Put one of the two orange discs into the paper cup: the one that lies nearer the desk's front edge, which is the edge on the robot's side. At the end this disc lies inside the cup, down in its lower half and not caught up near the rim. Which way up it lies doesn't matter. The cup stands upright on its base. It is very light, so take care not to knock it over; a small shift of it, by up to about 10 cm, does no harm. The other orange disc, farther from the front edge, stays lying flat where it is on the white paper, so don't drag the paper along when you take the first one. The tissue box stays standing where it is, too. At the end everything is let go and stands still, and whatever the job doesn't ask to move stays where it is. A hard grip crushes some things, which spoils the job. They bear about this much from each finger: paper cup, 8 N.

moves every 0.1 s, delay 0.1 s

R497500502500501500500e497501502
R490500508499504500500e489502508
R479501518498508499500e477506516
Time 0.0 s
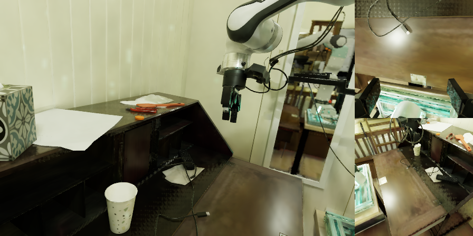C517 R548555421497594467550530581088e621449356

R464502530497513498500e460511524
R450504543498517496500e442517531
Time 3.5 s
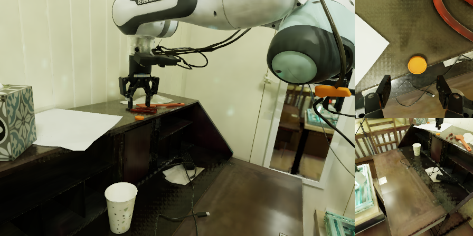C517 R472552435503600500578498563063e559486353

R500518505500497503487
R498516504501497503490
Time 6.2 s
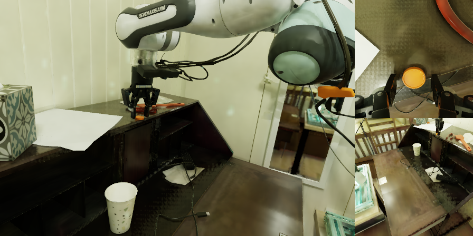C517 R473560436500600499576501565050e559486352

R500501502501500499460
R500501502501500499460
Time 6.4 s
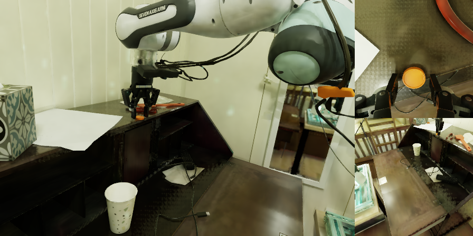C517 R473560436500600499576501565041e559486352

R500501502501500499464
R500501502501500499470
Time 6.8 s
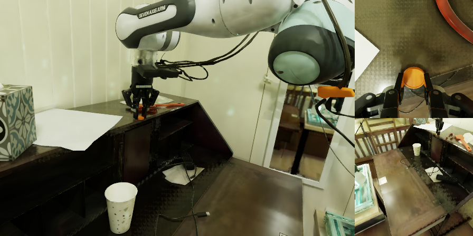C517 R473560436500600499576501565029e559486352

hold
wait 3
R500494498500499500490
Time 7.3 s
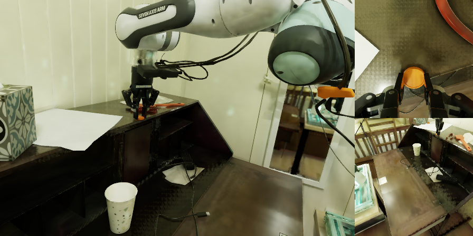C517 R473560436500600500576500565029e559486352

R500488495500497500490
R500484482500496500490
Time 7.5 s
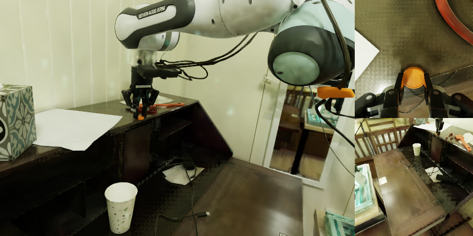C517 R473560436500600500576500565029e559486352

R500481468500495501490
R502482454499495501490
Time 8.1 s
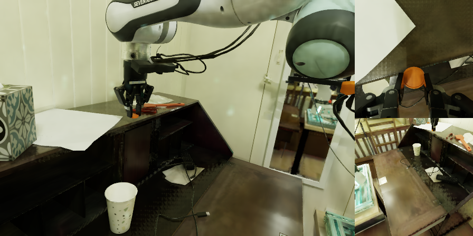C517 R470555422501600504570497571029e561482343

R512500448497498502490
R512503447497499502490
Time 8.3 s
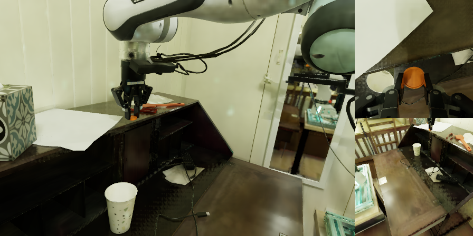C517 R470555415501600504568497573029e563480338

R512506447497499502490
R513508449497499502490
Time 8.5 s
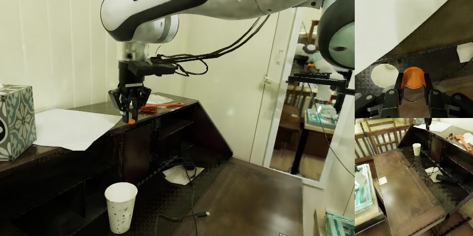C517 R469556408500600504567497574029e565478333

R513513449497499502490
R513516450496499502490
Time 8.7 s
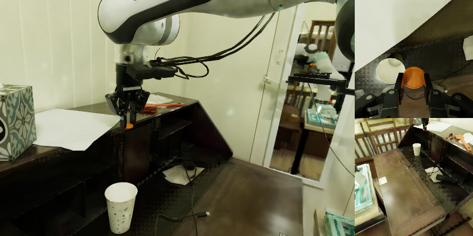C517 R469557401500600504565497576029e567476329

R513518453496500502490
R512525458497500502490
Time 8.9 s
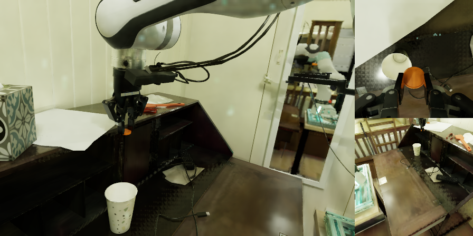C517 R469560395500600504563497577029e569475326

R511531463497500502490
R510534467496500502490
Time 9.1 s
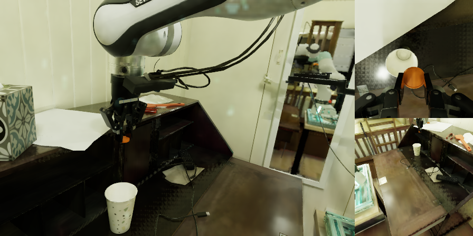C517 R470564389499600505562497578029e570475323

R509540473496501502490
R507543478496502502490
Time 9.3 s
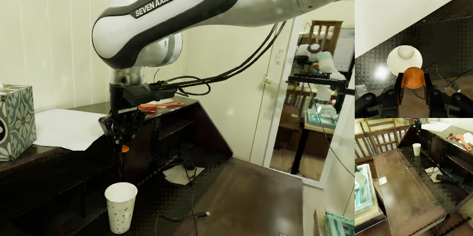C517 R470569385500600505561496579029e571475321

R506543483496503502490
R505532489496503502490
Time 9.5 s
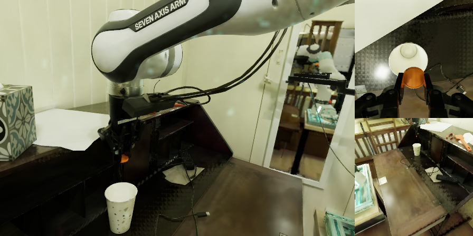C517 R471575383500600505560497580029e570476320

R503528493497502502490
R502524497497502503490
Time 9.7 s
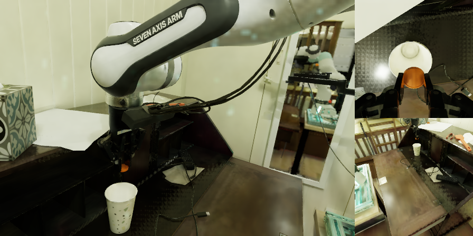C517 R471580381500600504561496579029e569477319

R502523498496502503490
R502521498496501503490
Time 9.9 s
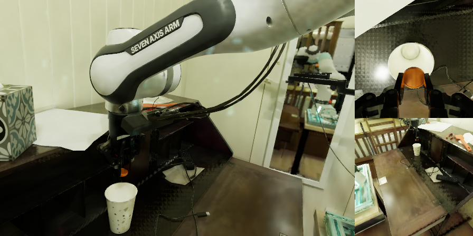C517 R471583381500600505561497579029e569478319

R502518498496501502490
R502514498497501502490
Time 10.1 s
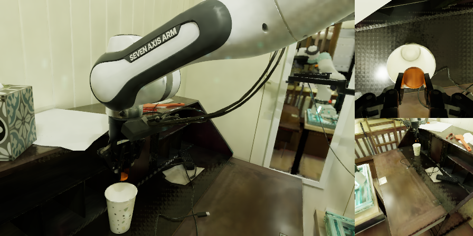C517 R471586381500600504562497579029e568479319

R502512498497501502490
R501512497497501502490
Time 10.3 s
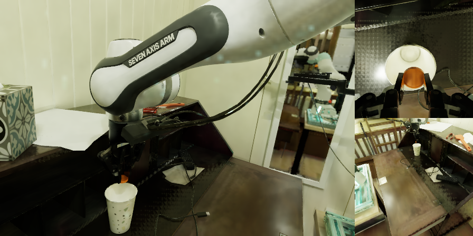C517 R471588381500600504562497579029e567480319

R501512497497501503490
R501512498497501503490
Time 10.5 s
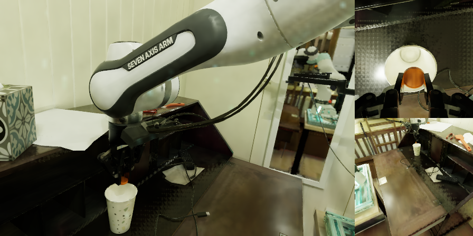C517 R471589381500600504562497579029e567481318

R501510498497501502490
R502507498497501502490
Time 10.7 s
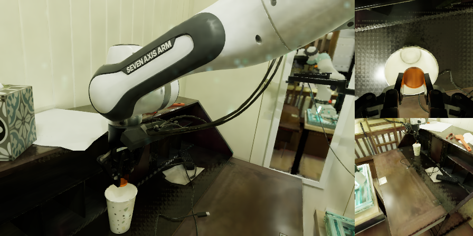C517 R471591381500600504562497579029e566481318

R502504498497500502490
R501503498497500503490
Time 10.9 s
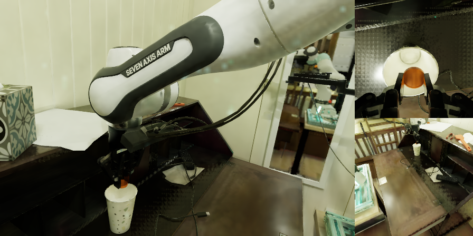C517 R471591381500600505562496579029e566482318

R501502497496501503490
R501502497496501503490
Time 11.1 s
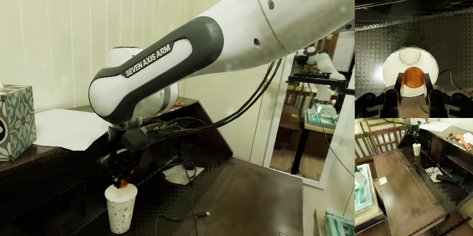C517 R471592381500600504562497579029e566482318

R502502498497501502490
R502501499
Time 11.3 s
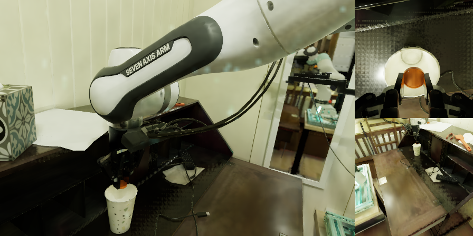C517 R471592381498600503562499578029e566482318

R502500498
R501499498
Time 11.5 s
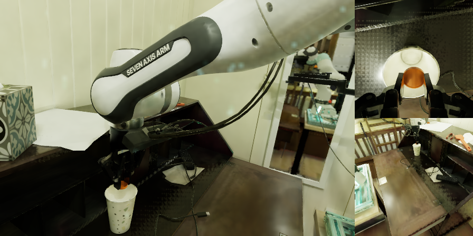C517 R471592381498600502562499578029e566482318

R501498497
R500498497
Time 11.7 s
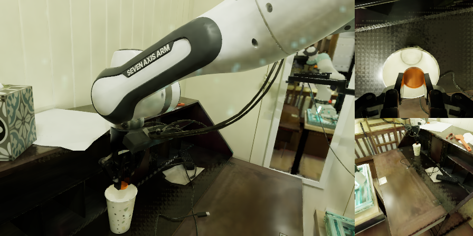C517 R471593381498600502562500578029e566482318

R500497497
R501498498
R501498498
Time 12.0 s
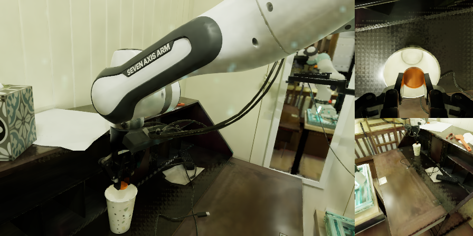C517 R471592381497600502562500578029e566482319

hold
hold
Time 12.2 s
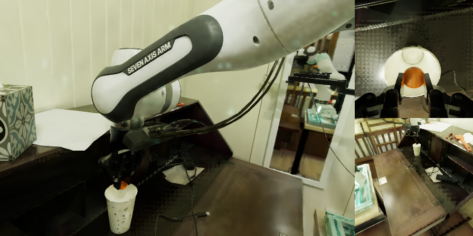C517 R471592381497600501562501578029e566481319

hold
hold
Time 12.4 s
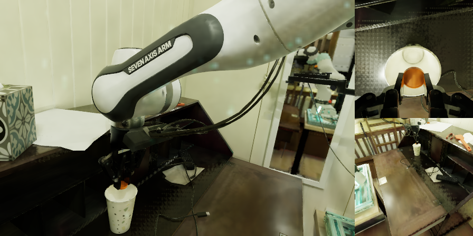C517 R471592380497600501563501578029e566481319

hold
R500511501
R499519501
R499522502
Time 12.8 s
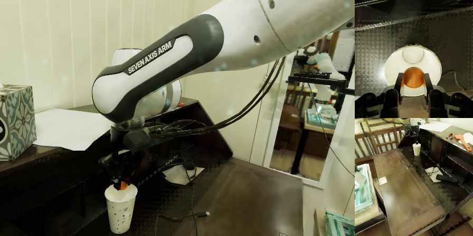C517 R472593380497600501562501578029e566481319

R497524504
R496523507
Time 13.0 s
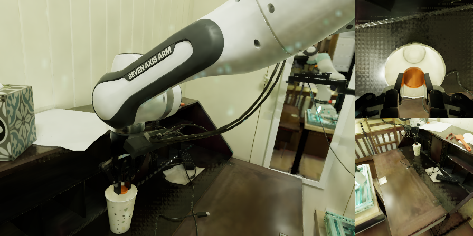C517 R472595379497600501562501578029e566482319

R496522508
R495520508
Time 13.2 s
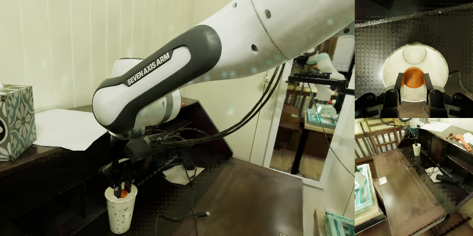C517 R472598379497600501562501578029e565482319

R495518508
R495516508
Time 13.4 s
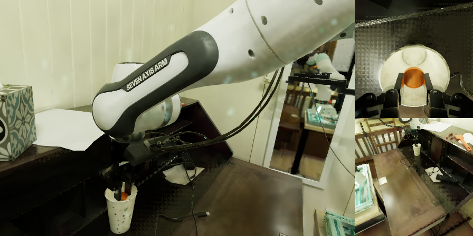C517 R472600379497600501562501578029e565483319

R494515508
R494516508
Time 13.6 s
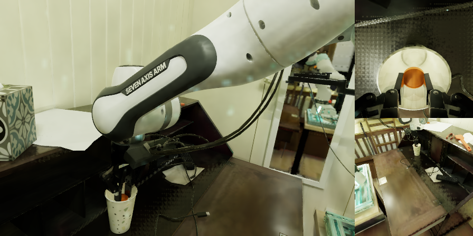C517 R472601379497600501562501578029e564484319

R494515507
R494513507
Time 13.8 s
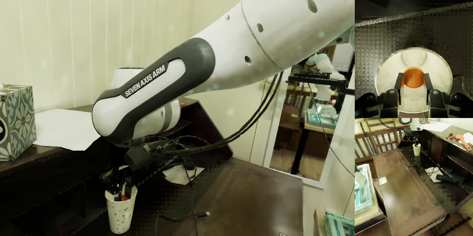C517 R473603379497600501562501578029e564485319

R494510508
R494508508
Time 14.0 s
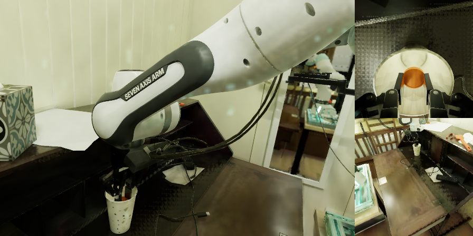C517 R473604379497600501562501578029e563485319

R493507508
R494506507
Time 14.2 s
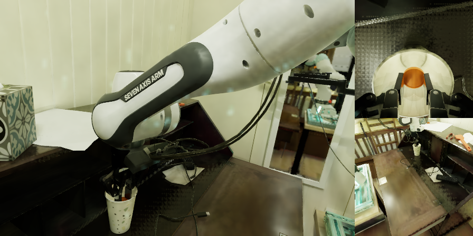C517 R472604379497600501562501578029e563486319

R494505505
R496503502
